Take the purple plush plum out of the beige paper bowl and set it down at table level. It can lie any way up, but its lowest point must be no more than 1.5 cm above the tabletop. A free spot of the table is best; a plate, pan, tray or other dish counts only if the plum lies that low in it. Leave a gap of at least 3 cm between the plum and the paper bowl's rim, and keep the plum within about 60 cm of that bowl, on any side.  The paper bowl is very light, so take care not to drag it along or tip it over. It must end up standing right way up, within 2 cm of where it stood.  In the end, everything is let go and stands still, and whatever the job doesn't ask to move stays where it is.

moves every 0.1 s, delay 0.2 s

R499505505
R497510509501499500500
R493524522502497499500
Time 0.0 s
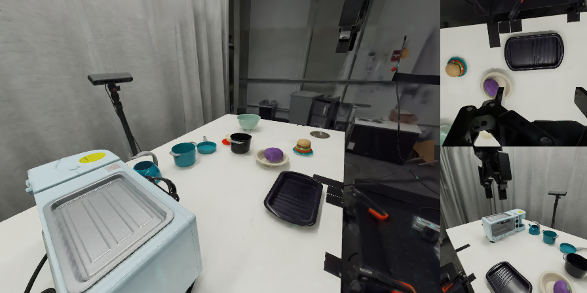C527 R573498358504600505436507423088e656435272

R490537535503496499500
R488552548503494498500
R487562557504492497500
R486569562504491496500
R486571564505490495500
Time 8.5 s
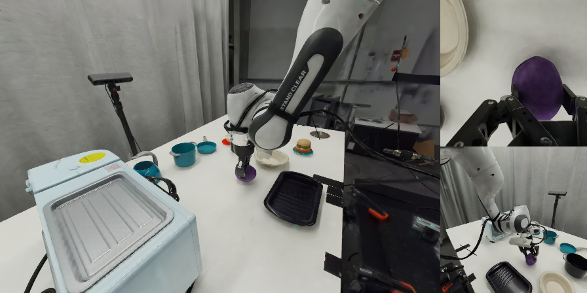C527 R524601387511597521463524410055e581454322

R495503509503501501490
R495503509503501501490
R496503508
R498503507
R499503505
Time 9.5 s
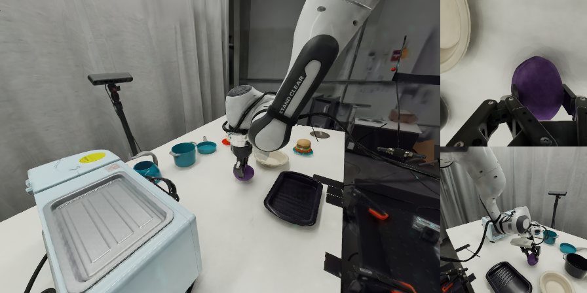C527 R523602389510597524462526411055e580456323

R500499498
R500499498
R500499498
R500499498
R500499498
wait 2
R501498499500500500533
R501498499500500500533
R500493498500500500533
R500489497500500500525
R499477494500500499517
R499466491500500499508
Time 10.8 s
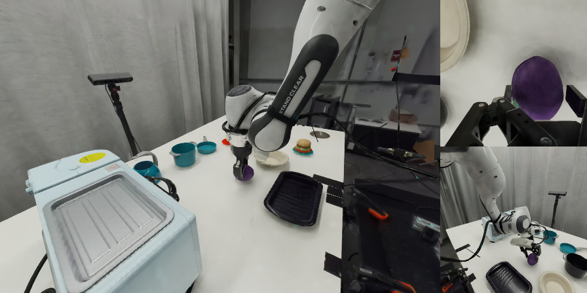C527 R523601389510597524462526411075e580455323

R500453486
R501443482
R504449482
R507458482
R509475485
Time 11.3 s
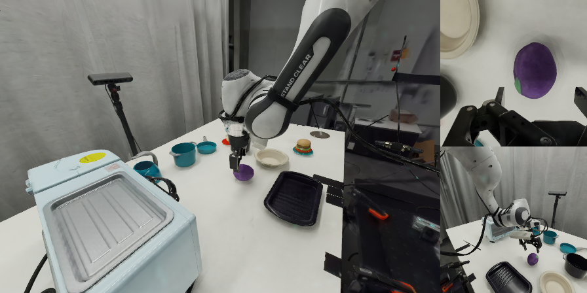C527 R519589388509596525462526411087e584450320

R510489488498501498500
R510497491498500498500
R509501492498500498500
R508500493
R507499494
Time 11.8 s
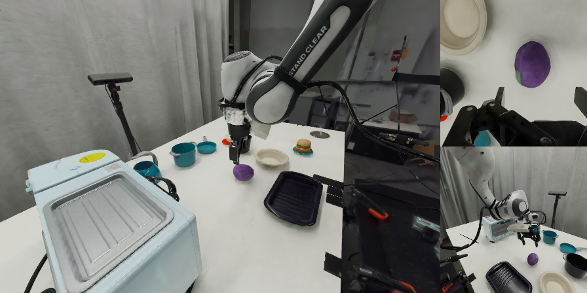C527 R519581386509596525462527411087e589445316

R505498495
R504497496
R502497497
R501498498
hold
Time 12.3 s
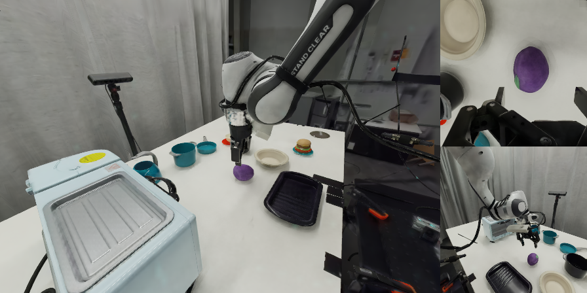C527 R521581384510596524462526411087e590445316

hold
hold
hold
hold
hold
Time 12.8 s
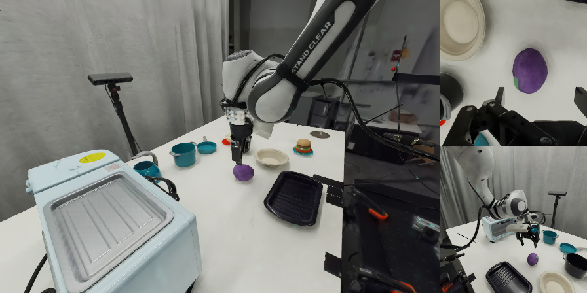C527 R521581384510597524463526411087e590444315

hold
hold
hold
hold
hold
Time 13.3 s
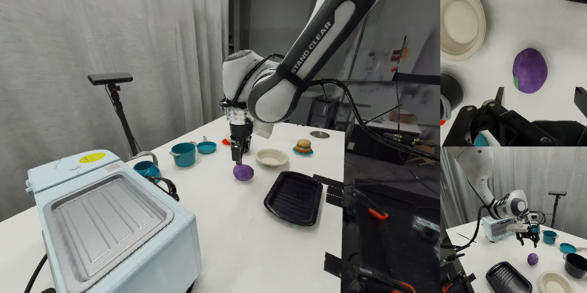C527 R521581384510597524463526411087e590444315

hold
hold
hold
hold
hold
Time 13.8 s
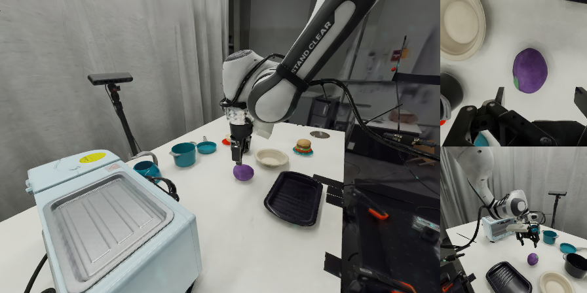C527 R521581384510597524463526411087e590444315

done
